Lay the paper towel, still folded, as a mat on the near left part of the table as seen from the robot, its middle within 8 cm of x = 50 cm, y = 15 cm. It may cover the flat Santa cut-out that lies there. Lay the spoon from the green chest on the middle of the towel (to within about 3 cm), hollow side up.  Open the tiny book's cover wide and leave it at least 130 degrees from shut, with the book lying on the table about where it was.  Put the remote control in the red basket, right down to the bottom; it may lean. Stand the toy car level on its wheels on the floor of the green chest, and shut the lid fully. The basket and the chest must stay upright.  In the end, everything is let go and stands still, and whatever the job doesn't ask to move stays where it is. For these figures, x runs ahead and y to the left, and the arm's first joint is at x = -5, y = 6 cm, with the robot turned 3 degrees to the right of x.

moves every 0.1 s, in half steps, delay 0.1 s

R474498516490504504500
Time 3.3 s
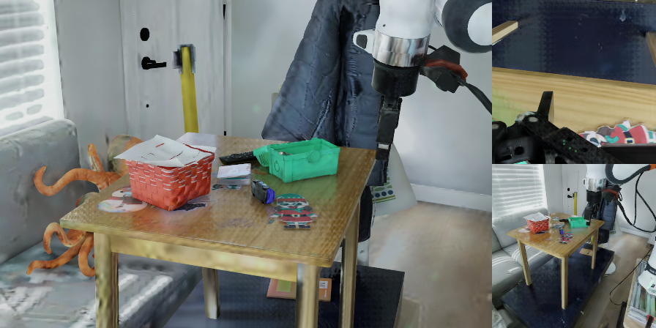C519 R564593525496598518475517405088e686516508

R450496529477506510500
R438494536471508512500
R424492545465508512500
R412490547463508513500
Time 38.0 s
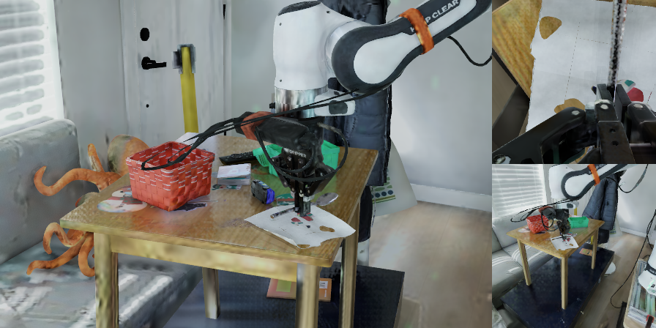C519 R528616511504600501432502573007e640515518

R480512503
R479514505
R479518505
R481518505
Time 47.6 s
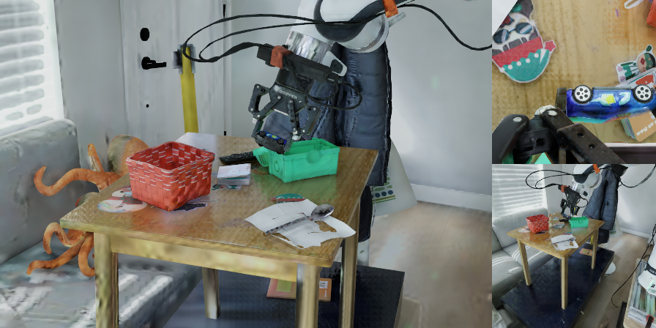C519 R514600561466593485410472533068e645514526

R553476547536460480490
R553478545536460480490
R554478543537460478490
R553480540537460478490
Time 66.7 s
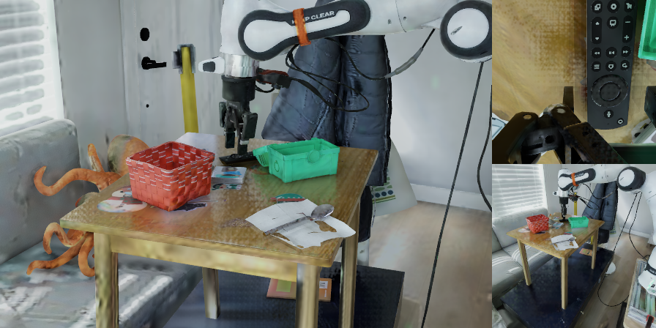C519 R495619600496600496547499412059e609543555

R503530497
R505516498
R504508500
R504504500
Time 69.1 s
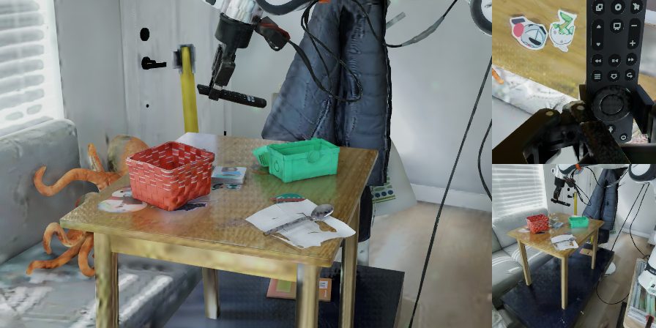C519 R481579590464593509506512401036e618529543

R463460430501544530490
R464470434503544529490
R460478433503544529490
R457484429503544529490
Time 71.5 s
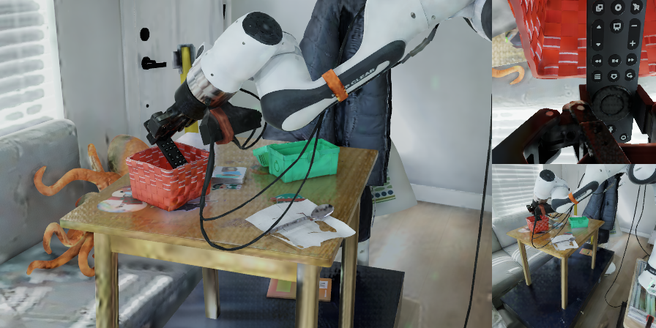C519 R458596554441567545439500421036e611530525

R486516499
R486516499
R487516499
R487516501
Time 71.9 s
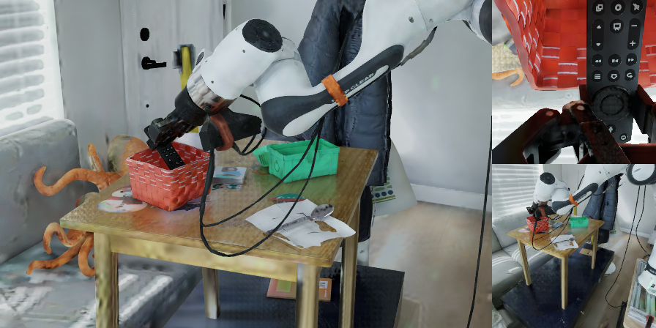C519 R458598554441567545439500421036e610531525

R487514501
R486508499
R486504499
R486502499
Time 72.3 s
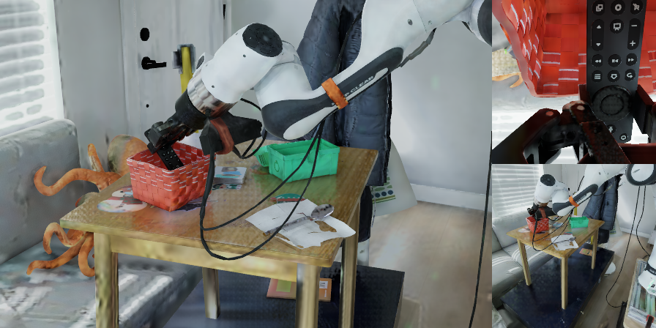C519 R458599554441567545439500421036e610531525

R486502499
R486502499
R486502499501500503519
R487502501501500503519
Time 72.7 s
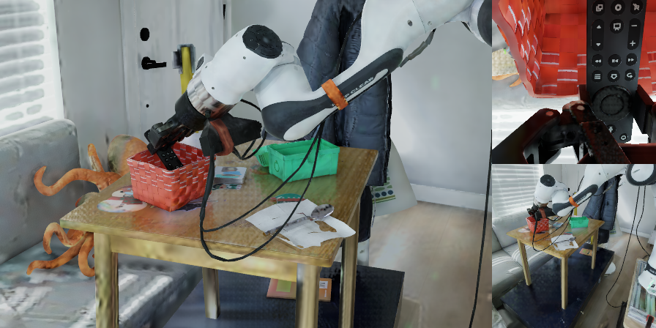C519 R458600554441567545439500421036e610531524

R488500502501500503519
R492500503502500501512
R495500502
hold
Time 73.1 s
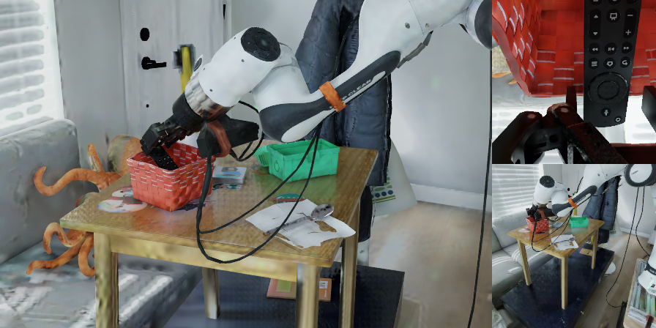C519 R456600554440566546439500421055e609532524

hold
hold
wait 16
R523462490
R542422480
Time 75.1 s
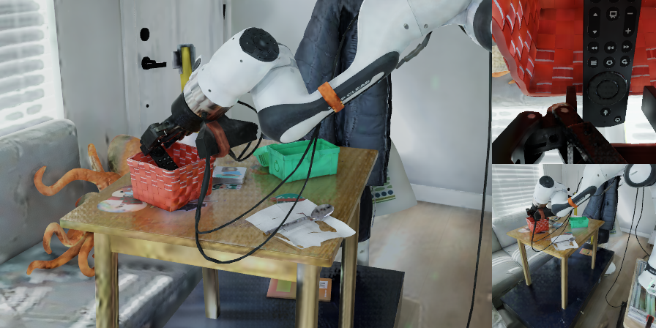C519 R456600554440566546439500421055e609531524

R554424489483510500500
R565442500468518498500
R568476514456524498500
R566502528452526496500
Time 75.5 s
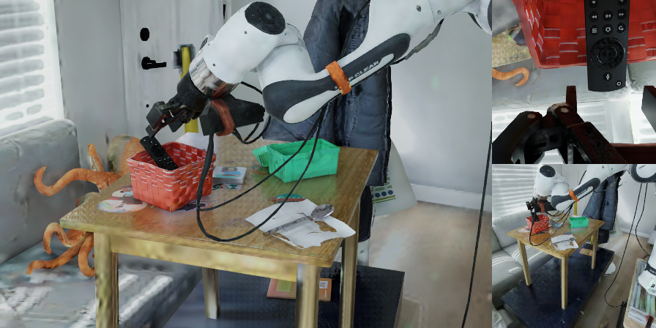C519 R462590554443570543434492426055e614528525

R561518535449528497500
R559520536449528497500
R558518534451528500500
R557514531451528500500
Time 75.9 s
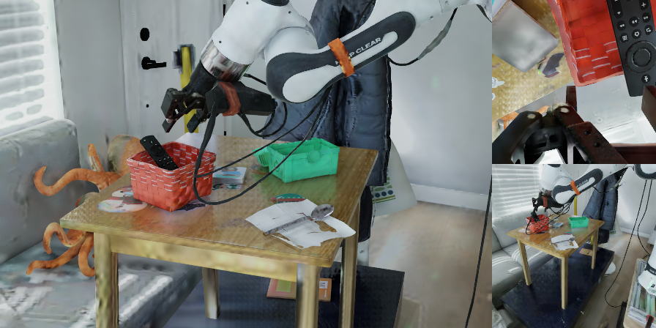C519 R469593561450580533423476440055e618525528

R557510531451528500500
R559508530449528499500
R558506532449528499500
R557506531451528500500
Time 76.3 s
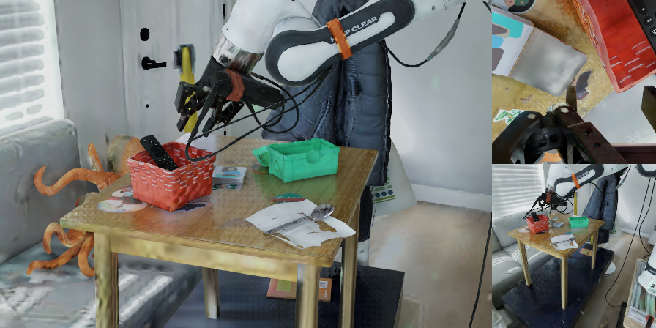C519 R476595567454587519416464460055e621524531

R557506531451528500500
R555506530451530500500
R555506530451530500500
R554506532451530500500
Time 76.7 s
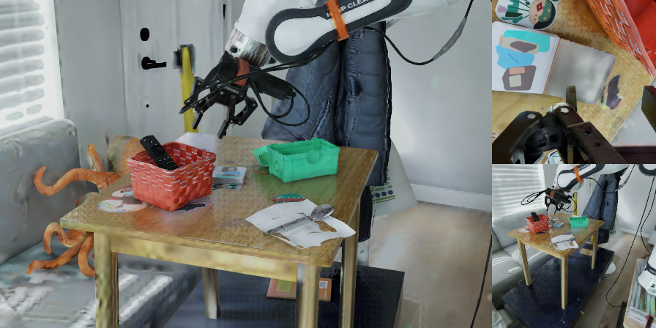C519 R483598573456590504411457482055e623523534

R554506532451530500500
R553504534451530500500
R551504533450530502494
R551502533448530501494
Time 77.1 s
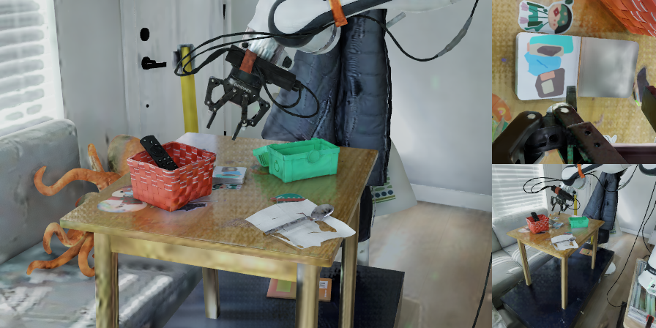C519 R490600579456589488410457506055e626523538

R551502535448530501471
R551502535451532500475
R547504538451532500477
R545506537451532500487
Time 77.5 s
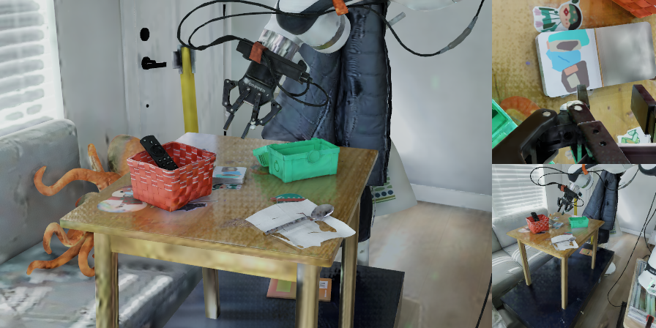C519 R497601585454584473412461529029e628523542

R545506539449534499500
R543508543449536499500
R542510545447536498500
R540512546448536496500
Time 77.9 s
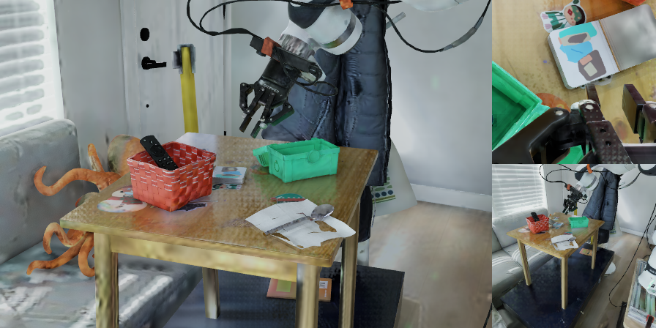C519 R504603590449576460418471549025e630523546

R539512548448536496500
R539512548448536496500
R539512548446536496500
R538510550446536496500
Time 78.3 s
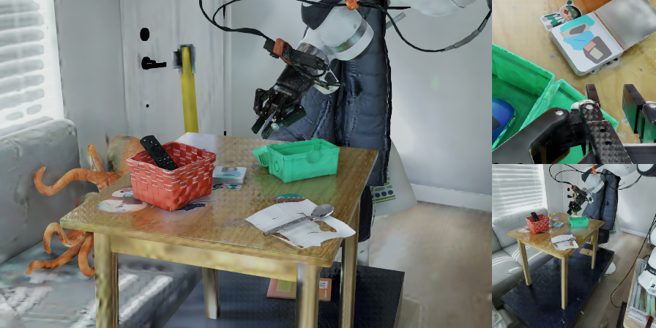C519 R510605596443566451426485566025e631525550

R540510550446536496500
R540510552446536496500
R540510550446536496500
R540512550446536496500
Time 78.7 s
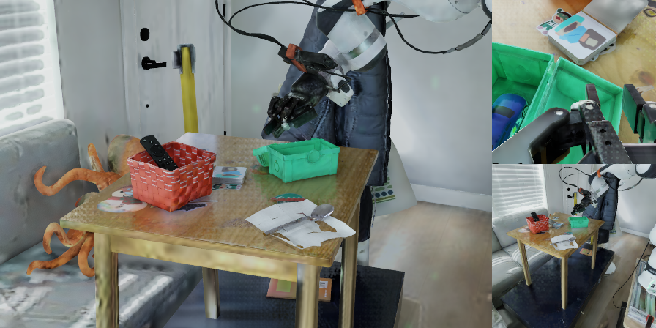C519 R517606602436553445437504577025e633526555

R537510549448534495500
R534510544453532494500
R528506539459528495500
R519504527470520495500
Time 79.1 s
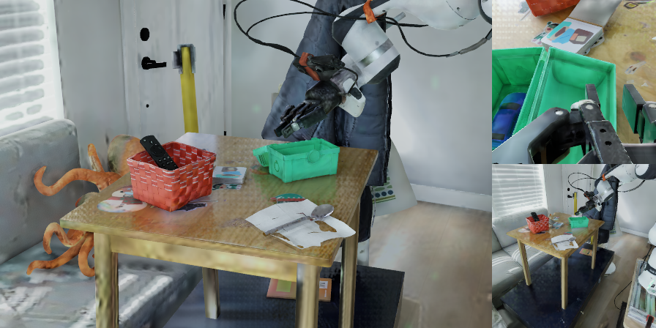C519 R522608608428542444448521582025e634528559

R515502523474518496500
R513500522475516497500
R515502523475516497500
R516504526476516495500
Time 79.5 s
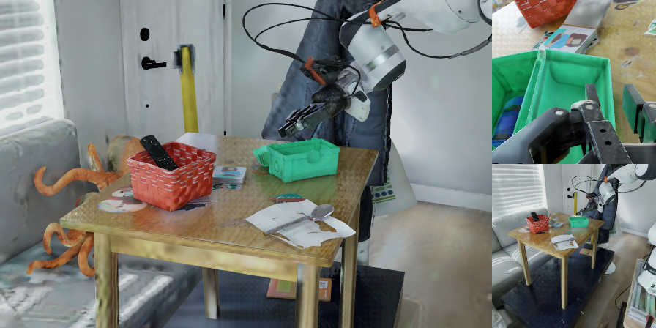C519 R524608610426537444452529583025e635529561

R518504526476516495500
R518504526476516495500
R513502522480514496500
R510502519484512496500
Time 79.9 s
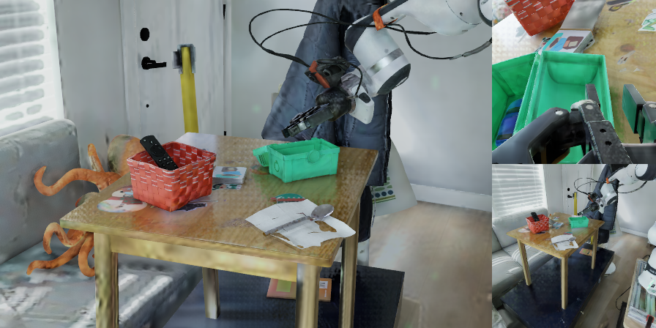C519 R526609612423533445456535582025e636529562

R507502516488508497500
R504500512491508496500
R504500512491506496500
R503500514491508496500
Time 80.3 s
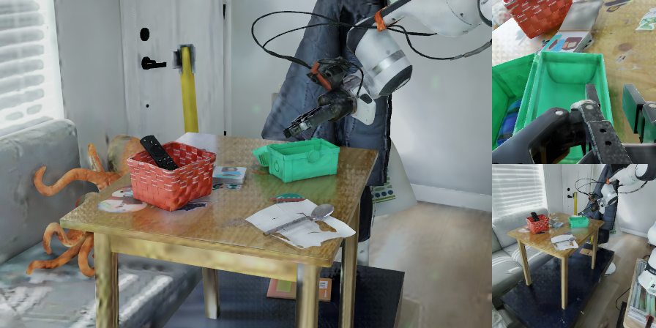C519 R526609612423532445457537582025e636529562

R504502512493506497500
R503502510496504499500
R502502505
hold
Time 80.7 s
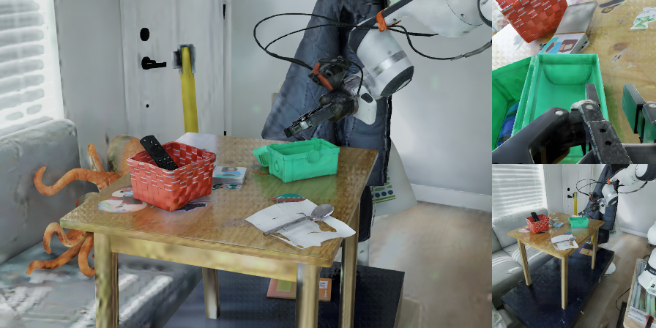C519 R527609614422531446459540582025e636529562

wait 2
R500518494
R501536487500496500500
R503544486
R502544484
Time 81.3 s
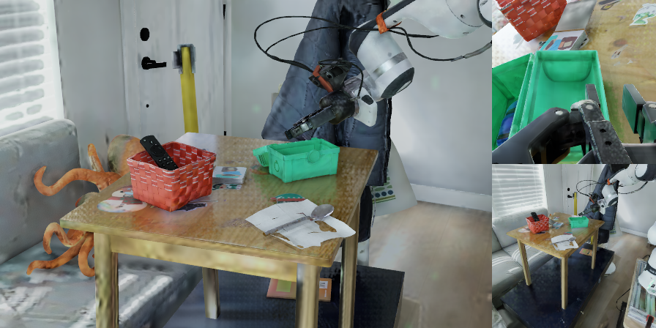C519 R527612613422531446460542582025e636530563

R501530487
R499516491505496504500
R498506495505498504500
R498500495506498502500
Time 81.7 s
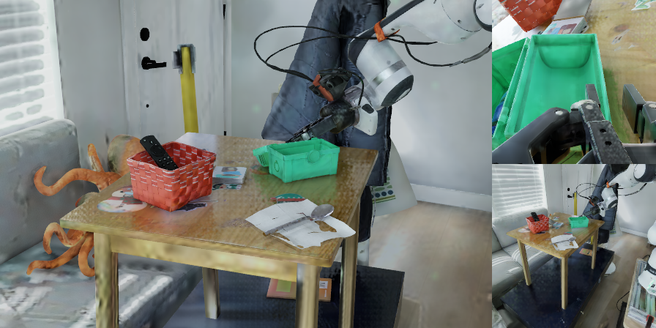C519 R528616612423531445459542581025e635531564

R498500495506498502476
R497498497506498502476
R497498497504498501478
R499498497502500501488
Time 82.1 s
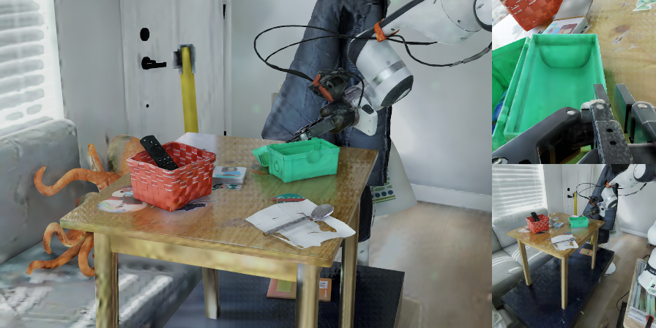C519 R527615612423531445458541581004e635531564

hold
hold
R497488501516500508500
R496478505533500515497
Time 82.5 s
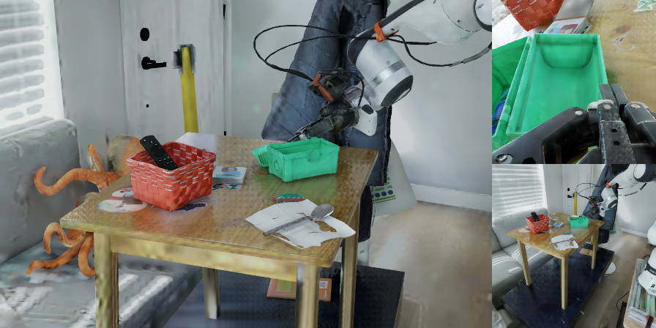C519 R527615612423531445457539581004e635531564

R495468507543502521497
R498464506549504522497
R500464500551504523497
R503462497551504523497
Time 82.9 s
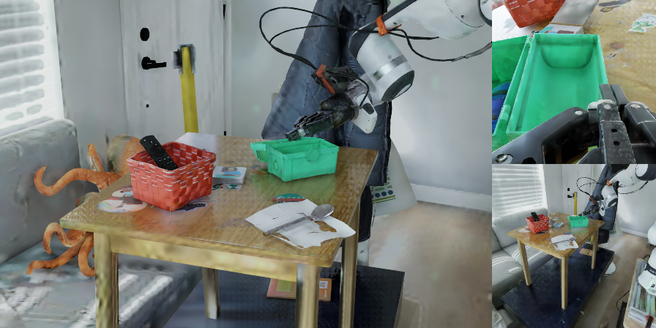C519 R526611613420532450453518587004e636528561

R507462492553504523497
R508462490552504525497
R511464487552504525497
R512464485551504523497
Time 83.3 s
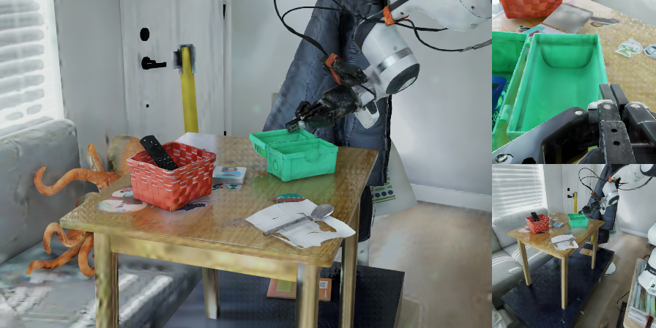C519 R526605614414532460453485587004e640523554

R514466482551504523497
R514466480551504523497
R516468476553504523497
R518468475553504523497
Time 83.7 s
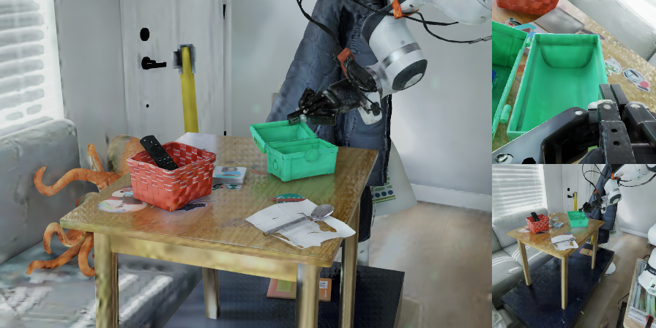C519 R526600612410529468458458580004e643519548

R519470473551504523497
R520472471551504523497
R521474469551504523497
R523476468551504523497
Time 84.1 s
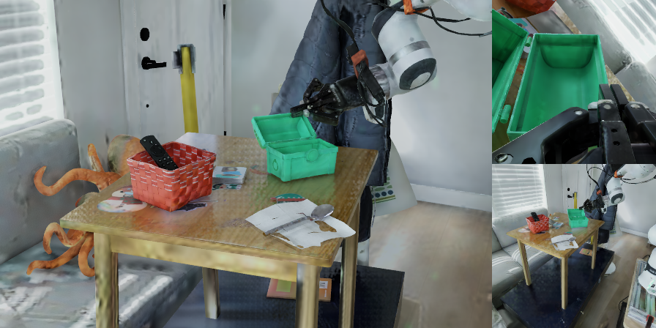C519 R528595609406524475466433566004e647516541

R524480467551504523497
R525482465551504523497
R524484462553504523497
R524486460553504523497
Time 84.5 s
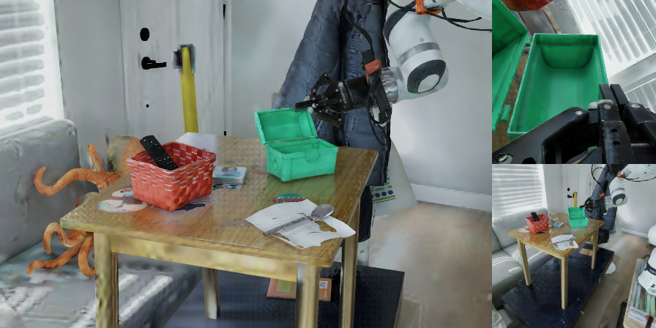C519 R530591605403516481477415547004e650514536

R525490458553504523497
R527492459551502523497
R528494457551502523497
R528498457551500524497
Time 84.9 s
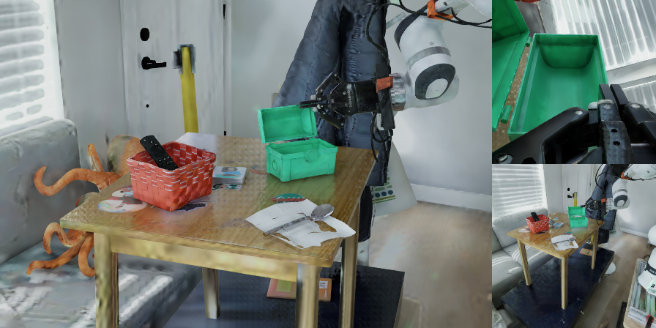C519 R532589601401508486489403523004e653513531

R528500457551500524497
R528502457551500524497
R530506458551500524497
R529508460551500524497
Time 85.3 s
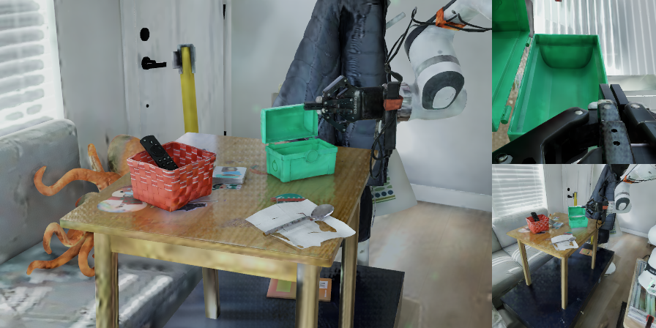C519 R535588595401498487502400497004e654513529

R524508471536502517497
R523510475533502515497
R520510476531502514497
R521512478530500516497
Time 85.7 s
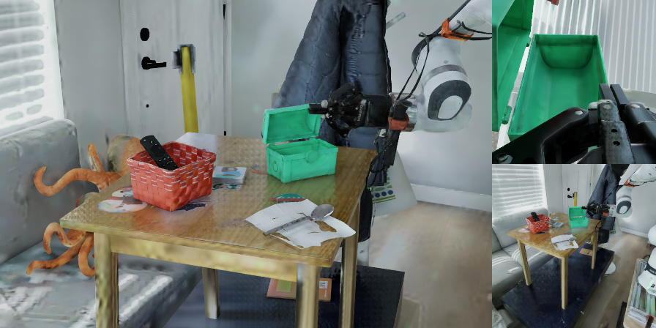C519 R537589591401492486511403478004e654513529

R517510485522500511497
R515510489522500511497
R513512490523500511497
R513512488528500516497
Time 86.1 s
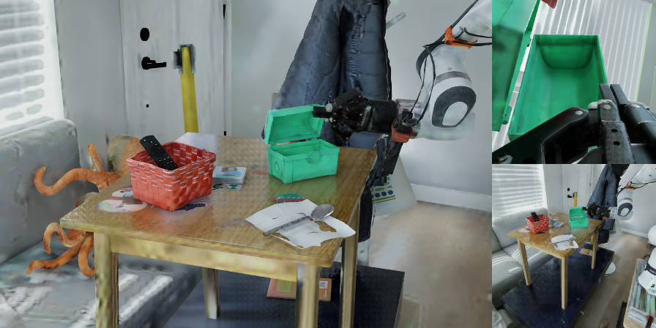C519 R538590588402488485517407466004e654513530

R511512494523500513497
R507510498513500510497
R506506502507500505497
R503506503
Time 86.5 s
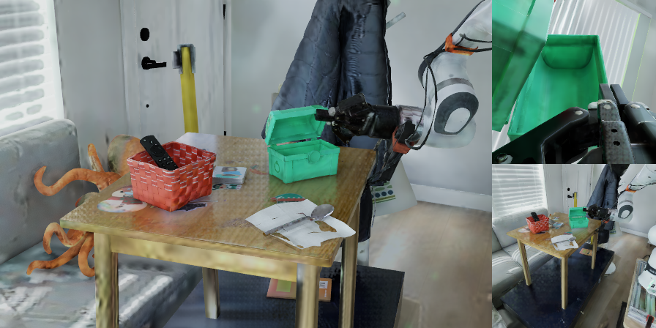C519 R539591587403484483522412458004e653513532

R503504503
R503504503502500501514
R504506501502500501514
R504504501502500501514
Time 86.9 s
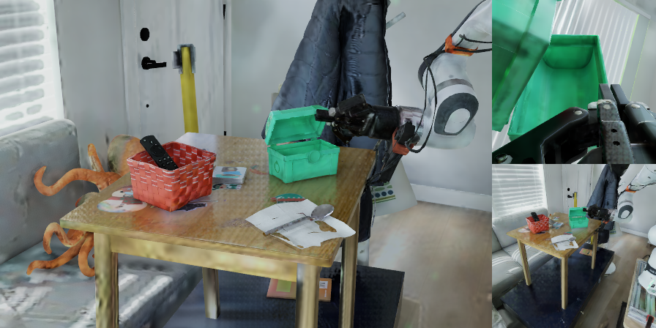C519 R540591587403484483522412458014e653513532

R504502501
hold
hold
hold
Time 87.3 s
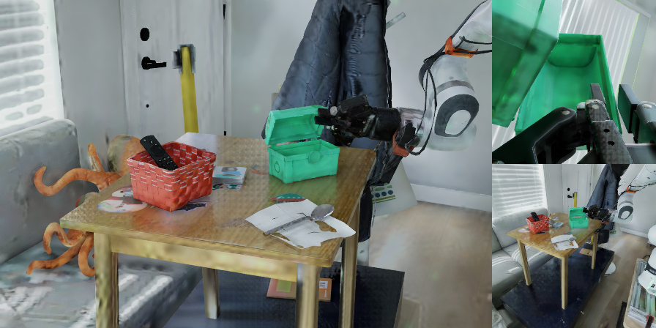C519 R540592587403483484522412457018e653513533

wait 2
R519506480493500495500
R538512463486500492500
R558506456472500484500
R572494453461500480500
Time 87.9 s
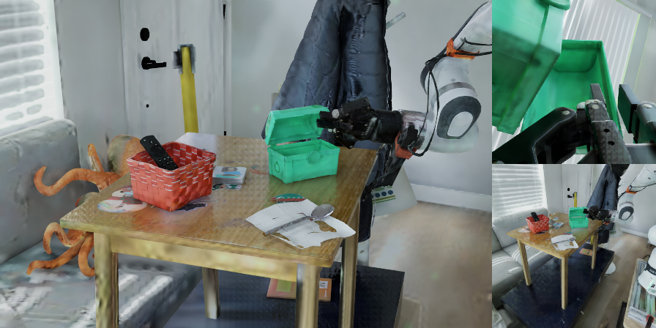C519 R542594585403484484521411460018e654513531

R560452468454500475500
R544420481453502473500
R508408512453502471500
R483408536453504471500
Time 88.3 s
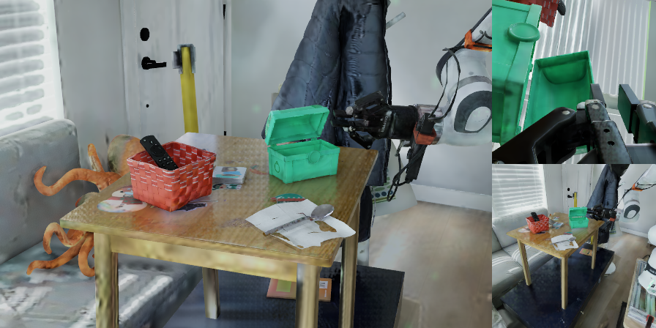C519 R549588583402491485511402484018e661512520

R462436558463504474500
R448462572470502477500
R443486574477500482500
R439506583478500485500
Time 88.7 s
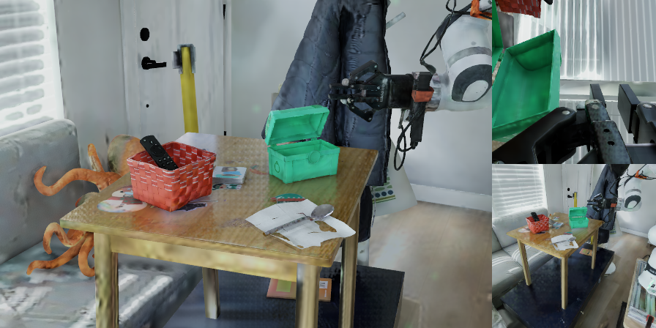C519 R545577590401498487503400498018e664512516

R433516592480500486500
R432520596482502486500
R434534596487502490500
R435548593490502492500
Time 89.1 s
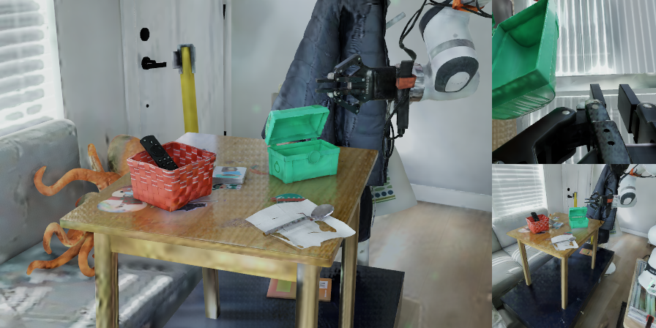C519 R538578601401500487499400505018e658512525

R439560590492500493500
R452552573494500493500
R463566554496500494500
R473578536
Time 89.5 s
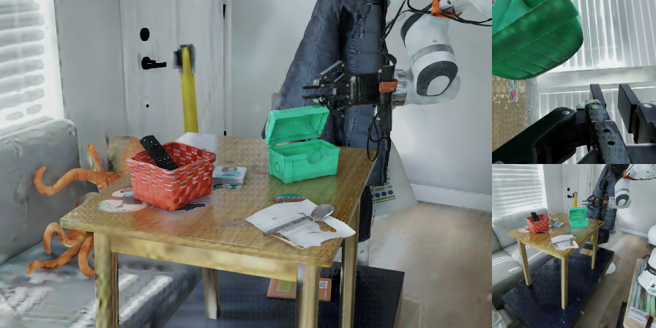C519 R532585611401502487497400508018e651514537

R481564520
R496540494
R508510473
R523486449
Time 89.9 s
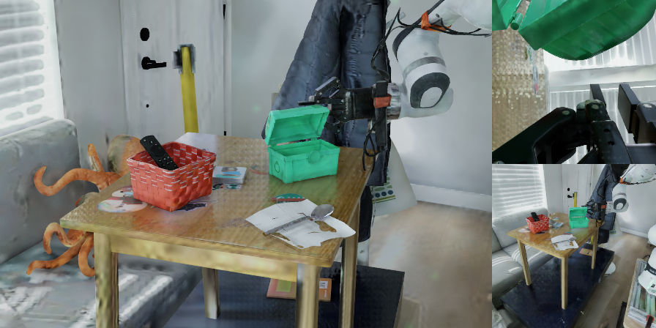C519 R532594612401504486495400508018e648516541

R533476427
R542470411
R547468404
R547472404
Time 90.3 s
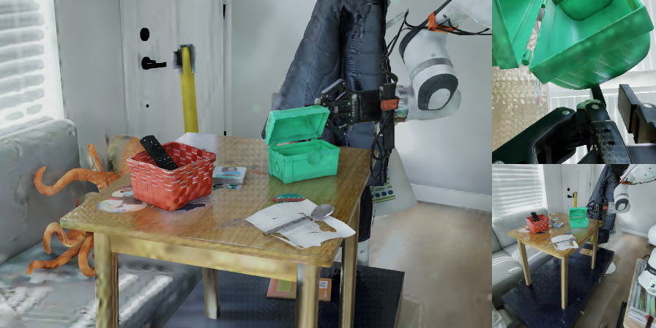C519 R536593603401504485495400508018e651514535

R544478410
R538476420499506502500
R534470430499506502500
R544432455499506502531
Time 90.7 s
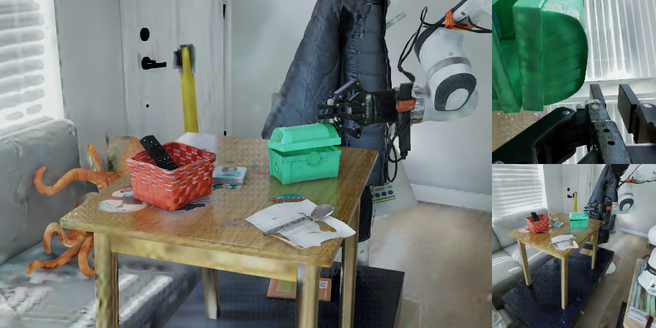C519 R542591592401504484495400508018e658512524

R556394477499506502531
R547406491498506499529
R537434493496506499519
R523470492497506497509
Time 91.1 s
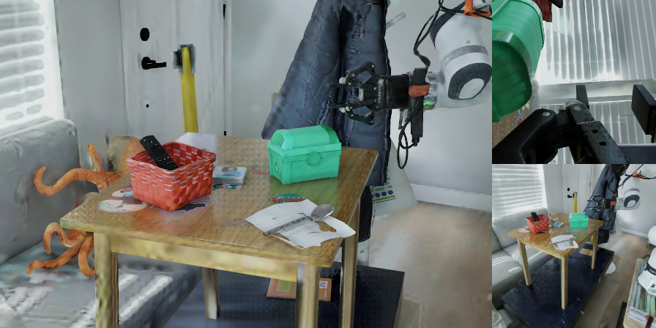C519 R547578590401501485498400506049e664512515

R511496494496504494500
R507508498496504494500
R504506501496504494500
R502502501495504496500
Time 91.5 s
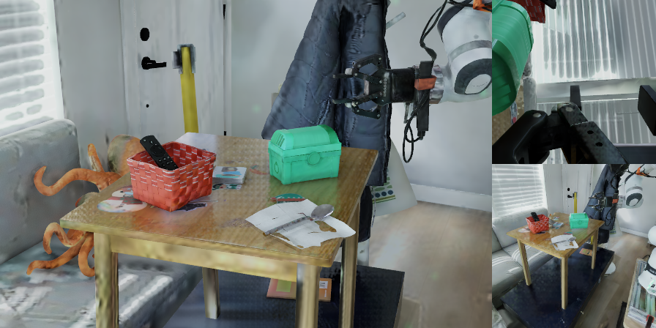C519 R548578589401502486497400507049e667512512

hold
R500496496
R498496495
R498498495
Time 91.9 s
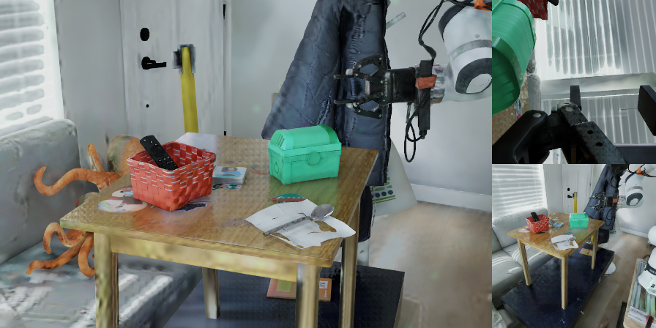C519 R549577589401503487496400509049e667512511

hold
hold
hold
hold
